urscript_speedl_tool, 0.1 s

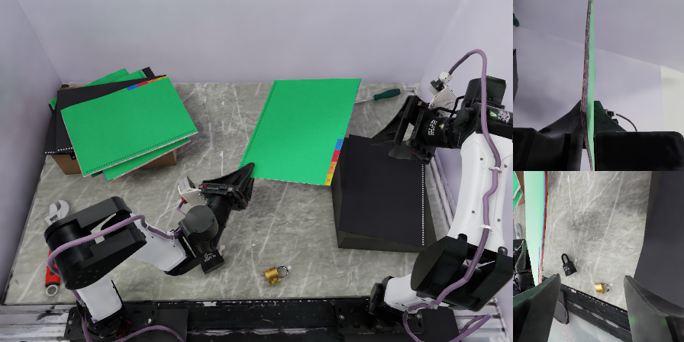R 289 678 487, -53 64 55, 76 64 -2, 63. L 1 762 474, 32 -7 94, -37 -93 6, 9. Camera 971, 2 85 52, 100 -2 0

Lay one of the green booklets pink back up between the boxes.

speedl(in_tool([0.029, -0.022, 0.050, 0.51, -0.35, 0.38]), a=5) # right
rq_move(83) # right
speedl(in_tool([-0.003, 0.002, 0.001, 0.00, 0.00, 0.00]), a=5) # left
rq_move(255) # left
